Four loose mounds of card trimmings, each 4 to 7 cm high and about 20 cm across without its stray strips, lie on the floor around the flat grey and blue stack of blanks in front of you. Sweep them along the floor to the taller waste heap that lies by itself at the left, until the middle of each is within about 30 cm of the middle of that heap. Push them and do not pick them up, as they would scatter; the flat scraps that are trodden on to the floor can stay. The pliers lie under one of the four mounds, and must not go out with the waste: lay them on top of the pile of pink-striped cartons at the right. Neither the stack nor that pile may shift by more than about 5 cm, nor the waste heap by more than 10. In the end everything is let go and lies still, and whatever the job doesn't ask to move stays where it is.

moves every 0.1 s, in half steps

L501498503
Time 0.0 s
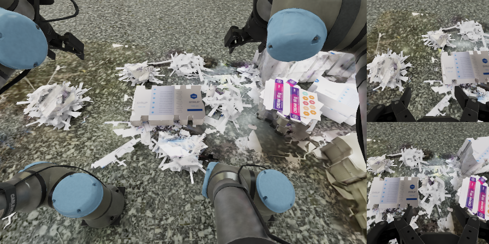C555 R547583375501587548600498502088 L407587373499589545600501500088

L506496515499494497500
L511492529497488497500
L518488546494480494500
L523488563492476491500
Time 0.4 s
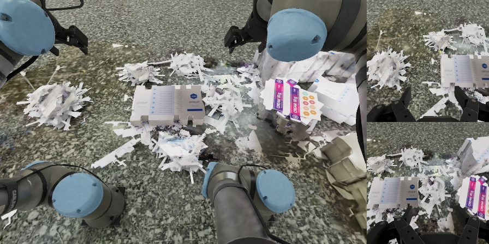C555 R547583375501587548600498502088 L409586379498591542600498509088

L531488578491470491500
L537492592491466491500
L543498605491460491500
L548508617489456488500
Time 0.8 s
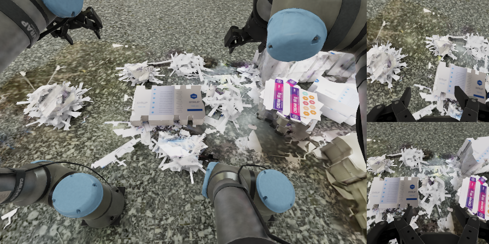C555 R547583375501587548600498502088 L416585397495593536595493532088

L555518628489452490500
L560530636489450490500
L565546640488448492500
L568560643490444492500
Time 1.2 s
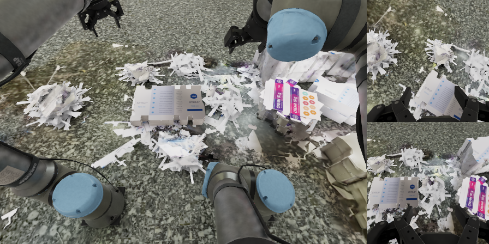C555 R547583375501587548600498502088 L427591422491596527579491561088

L570578643489444494500
L571594642491442497500
L571608635490442499500
L571620629491442501500
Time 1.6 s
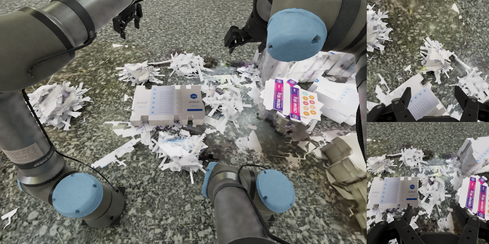C555 R547583375501587548600498502088 L440609447484597516551494586088

L570632620493444502500
L565640608493446502500
L561644594494450504500
L555644582496452505500
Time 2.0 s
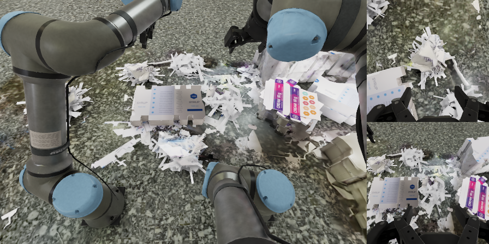C555 R547583375501587548600498502088 L452634466479598506519498598088

L549642567497456508500
L541634556498460506500
L536622544498466506500
L529606535498470506500
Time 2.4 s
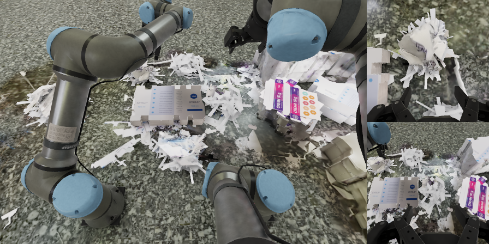C555 R547583375501587548600498502088 L459658476475597499495500600088

L524588523498476506500
L516566516499482504500
L509540509499490502500
L504518506
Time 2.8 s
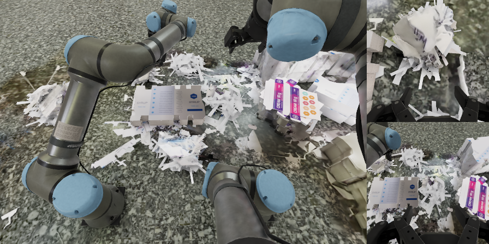C555 R547583375501587548600498502088 L462669479473596495484500599088

L502506501
hold
hold
hold
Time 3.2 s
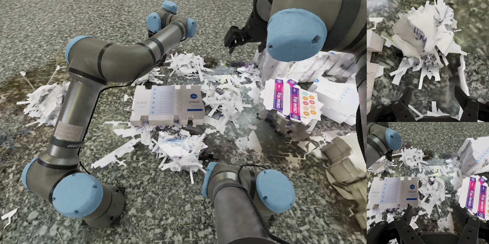C555 R547583375501587548600498502088 L462669479473596495484500599088

hold
R500504500
R499514497499494497500
R497530495496486494500
R496544492492478493500
R497560491491472491500
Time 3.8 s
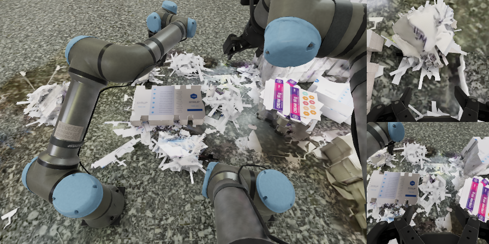C555 R546588374499589545599495512088 L462669479473596495484500599088

R494574487489468490500
R493586483489462490500
R490592478487456489500
R490600473487450489500
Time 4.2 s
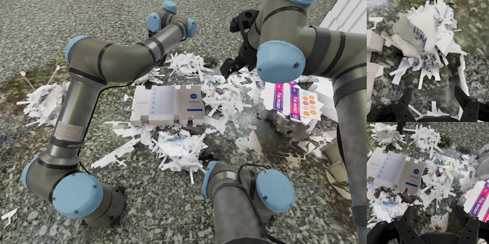C555 R545604371495593537592490537088 L462669479473596495484500599088

R487606468487448489500
R487612464488446492500
R484612459488444492500
R483612454489442494500
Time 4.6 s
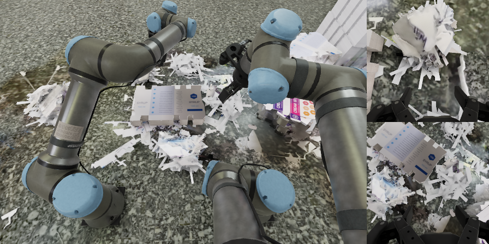C555 R542625364489596527573490567088 L462669479473596495484500599088

R481612449489442496500
R480610447490442499500
R478604444491444501500
R477598442493444502500
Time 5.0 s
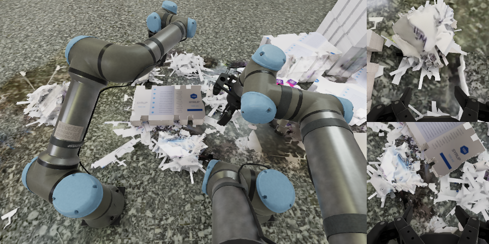C555 R538645354482597515544495590088 L462669479473596495484500599088

R477592442492448504500
R478584444494452504500
R479576449496456505500
R482566454498460506500
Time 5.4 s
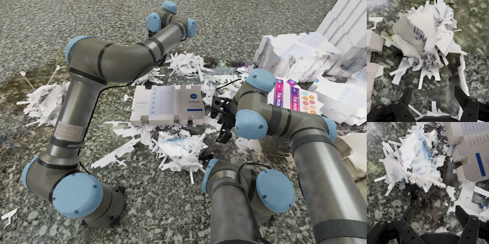C555 R534660343476597505515499599088 L462669479473596495484500599088

R482556458498466506500
R486544466498474506500
R490532473499482504500
R494518485499488502500
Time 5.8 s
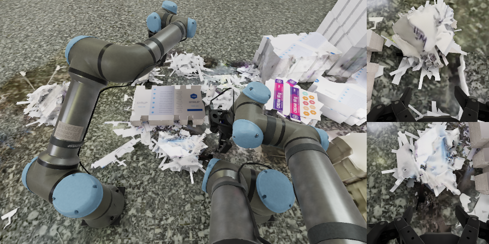C555 R532668337472596499499500600088 L462669479473596495484500599088

R498508493
hold
hold
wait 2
L502512501501500496500
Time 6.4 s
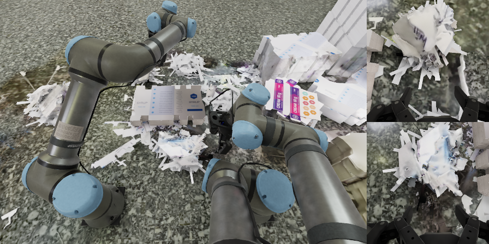C555 R532669337472596499497500600088 L462669479473596495484500599088

L502524501501500492500
L501530503502500488500
L499526504502500488500
L501526503504500489500
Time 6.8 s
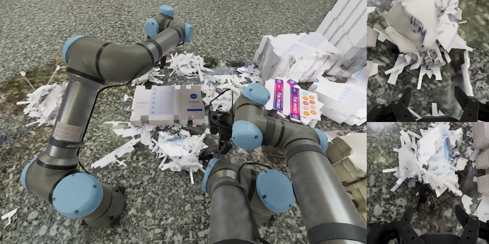C555 R532669337472596499497500600088 L463676479479598496484501599088

L501528503502500488500
L501526503503498486500
L499518502501498490500
L494522498503500491500
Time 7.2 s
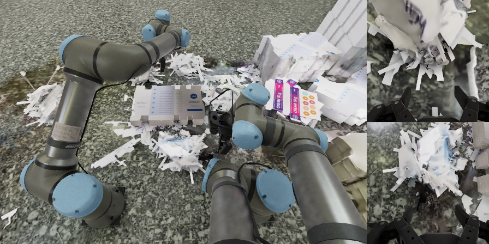C555 R532669337472596499497500600088 L464681479486599497483501599088

L491520501503500491500
L489526501503500486500
L489526503503500486500
L487530500503500486500
